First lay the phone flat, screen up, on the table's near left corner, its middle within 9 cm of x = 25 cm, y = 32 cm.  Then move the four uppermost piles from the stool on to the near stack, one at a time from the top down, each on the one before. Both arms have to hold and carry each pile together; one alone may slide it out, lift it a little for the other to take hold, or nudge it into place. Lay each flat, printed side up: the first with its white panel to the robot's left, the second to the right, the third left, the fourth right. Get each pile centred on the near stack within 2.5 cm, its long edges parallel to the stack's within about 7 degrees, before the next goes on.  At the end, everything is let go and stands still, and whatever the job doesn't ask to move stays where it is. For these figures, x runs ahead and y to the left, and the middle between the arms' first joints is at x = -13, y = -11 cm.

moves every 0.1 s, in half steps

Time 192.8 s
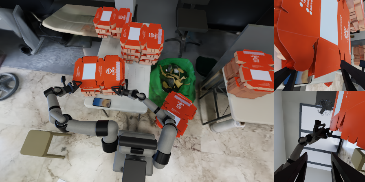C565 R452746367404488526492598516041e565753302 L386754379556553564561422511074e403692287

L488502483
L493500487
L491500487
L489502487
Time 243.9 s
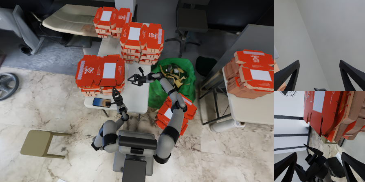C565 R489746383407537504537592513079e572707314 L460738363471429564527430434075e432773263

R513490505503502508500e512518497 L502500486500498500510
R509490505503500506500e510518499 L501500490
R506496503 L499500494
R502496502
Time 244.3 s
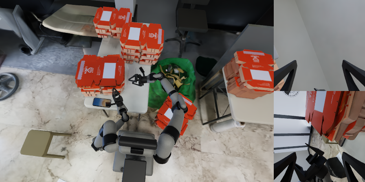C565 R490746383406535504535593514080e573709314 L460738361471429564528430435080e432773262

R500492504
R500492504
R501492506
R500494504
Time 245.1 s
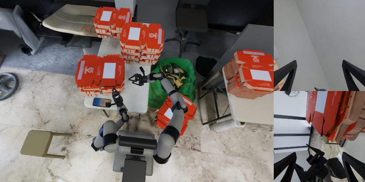C565 R490745383406534505535593514080e573709314 L460738361471429564528430435080e432773262

hold
hold
hold
hold
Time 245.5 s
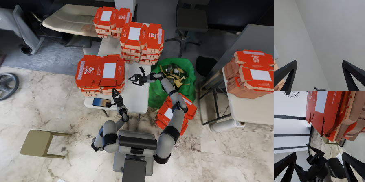C565 R490745383406534505535593514080e573709314 L460738361471429564528430435080e432773262

hold
hold
hold
hold
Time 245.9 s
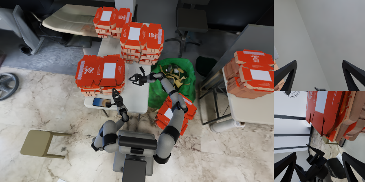C565 R490745383406534505535593514080e573709314 L460738361471429564528430435080e432773262

done
